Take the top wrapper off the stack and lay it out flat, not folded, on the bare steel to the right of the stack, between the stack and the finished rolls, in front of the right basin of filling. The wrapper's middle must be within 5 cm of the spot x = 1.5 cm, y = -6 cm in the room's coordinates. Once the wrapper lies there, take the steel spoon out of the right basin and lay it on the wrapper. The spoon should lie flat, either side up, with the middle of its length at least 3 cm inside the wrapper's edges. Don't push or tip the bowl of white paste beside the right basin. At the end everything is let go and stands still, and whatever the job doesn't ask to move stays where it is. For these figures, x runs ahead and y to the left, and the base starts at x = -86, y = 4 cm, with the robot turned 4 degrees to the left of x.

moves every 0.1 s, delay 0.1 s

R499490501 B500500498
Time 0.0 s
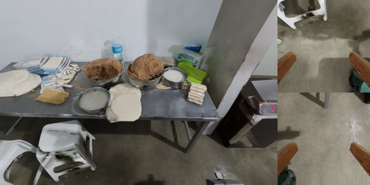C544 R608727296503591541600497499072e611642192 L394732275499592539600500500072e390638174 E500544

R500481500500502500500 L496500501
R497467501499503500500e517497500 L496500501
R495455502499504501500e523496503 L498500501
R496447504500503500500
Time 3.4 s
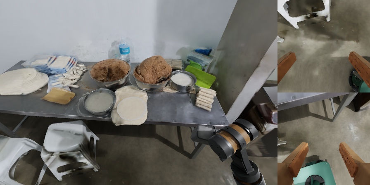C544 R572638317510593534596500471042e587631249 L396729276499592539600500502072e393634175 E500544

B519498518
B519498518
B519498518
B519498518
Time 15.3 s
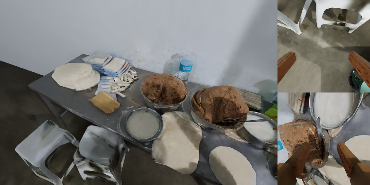C544 R641620328502585553505553415037e620628260 L397731277499592539600500501072e393637176 E500544

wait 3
R502507507
R503515514
R504520517
R504522518500500499500e512505485
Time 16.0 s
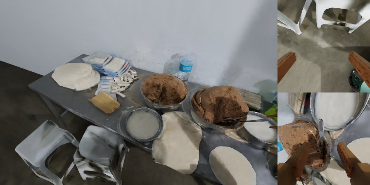C544 R642624332503584553505553416037e621629258 L397731277499592539600500501072e393637176 E500544

R502519514e514505484
R503517509
R502515509
R501515508
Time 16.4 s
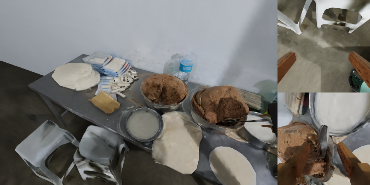C544 R643632338503584554505553416037e624631254 L397731277499592539600500501072e393637176 E500544

R500508504e507501493
R500502500e508500495
hold
hold
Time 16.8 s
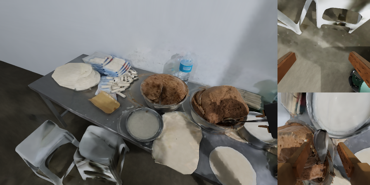C544 R643635340503585553505553415037e625631252 L397731277499592539600500501072e393637176 E500544

hold
R500500500500500500464
R500500500500500500464
R500500500500500500474
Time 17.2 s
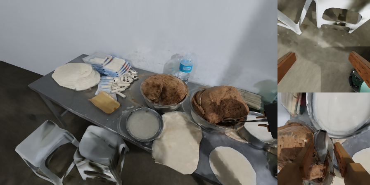C544 R643635340503585553505553415021e625631252 L397731277499592539600500501072e393637176 E500544

R500500500500500500485
R500500500500500500490
R500500500500500500490
R500500500500500500490
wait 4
R503490497501500503490
R505480494502500505490
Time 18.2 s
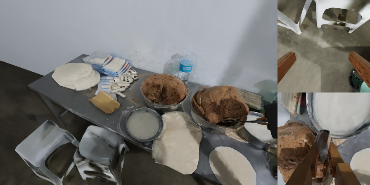C544 R643635340502585553505553415012e626631252 L397731277499592539600500501072e393637176 E500544

R506476489503501507490
R505475485503501509490e519494500
R494491474501503512490e513502488
R485507463498505516490
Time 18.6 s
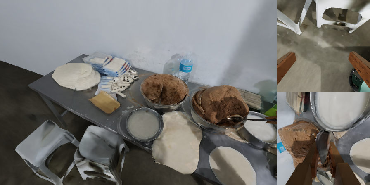C544 R644626333492582556497556417012e629630253 L397731277499592539600500501072e393637176 E500544

R479516461497504518490
R477521461498504518490
R479526464494506515490e487517466
R481530466490507512490e491513468
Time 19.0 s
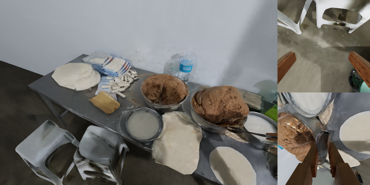C544 R635633317475581553477548415012e623636243 L397731277499592539600500501072e393637176 E500544

R483533469488506510490
R484535472487506510490
R484536473487506510490
R484536473487506510490
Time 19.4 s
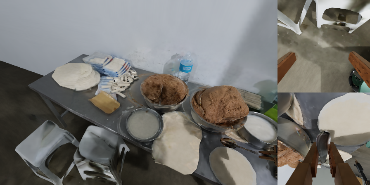C544 R628647304466585541463528412012e618641232 L397731277499592539600500501072e393637176 E500544

R485535475488506509490
R486534476488506509490
R490526483491504506490
R494519490495502504490
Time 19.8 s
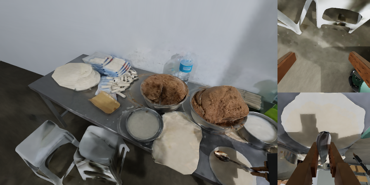C544 R622662293458586528453506412012e611643225 L397731277499592539600500501072e393637176 E500544

R496516494498501502490
R498516497
R499515498
R500515498
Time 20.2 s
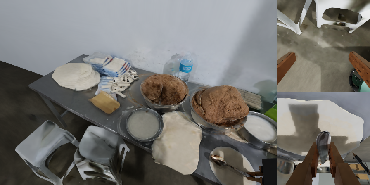C544 R621669291456586527451502413012e608644220 L397731277499592539600500501072e393637176 E500544

R500508499
hold
hold
hold
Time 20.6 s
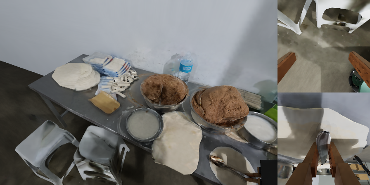C544 R621672291456586527451502413012e608644219 L397731277499592539600500501072e393637176 E500544

R500501500500500500516
R500500500500500500516
R500500500500500500510
hold
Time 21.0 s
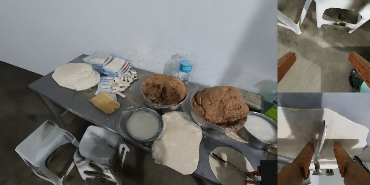C544 R621672291456586527451502413027e608644219 L397731277499592539600500501072e393637176 E500544

hold
hold
R502492499
R504483497
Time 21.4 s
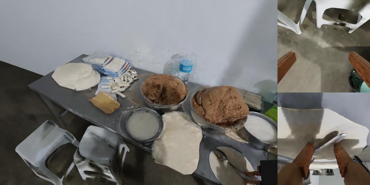C544 R621671291456586526451502413027e608644219 L397731277499592539600500501072e393637176 E500544

R508477497501500499500
R511475497503500499500
R515472496507500497500
R518469495510500494500
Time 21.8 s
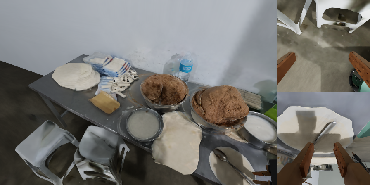C544 R624662289457586529452505413027e611644222 L397731277499592539600500501072e393637176 E500544

R515475495509500495500
R511481496507500496500
R506490498503501498500
R502498500
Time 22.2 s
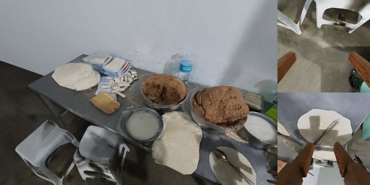C544 R630652287463584539452519414027e614643221 L397731277499592539600500501072e393637176 E500544

hold
hold
hold
hold
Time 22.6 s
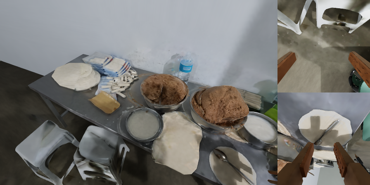C544 R630651287463584539452519414027e615643221 L397731277499592539600500501072e393637176 E500544

hold
hold
hold
hold
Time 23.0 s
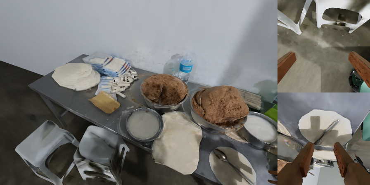C544 R630651287463584539452519414027e615643221 L397731277499592539600500501072e393637176 E500544

hold
hold
hold
hold
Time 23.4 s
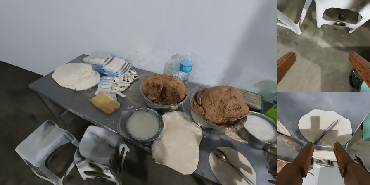C544 R630651287463584539452519414027e615643221 L397731277499592539600500501072e393637176 E500544

done
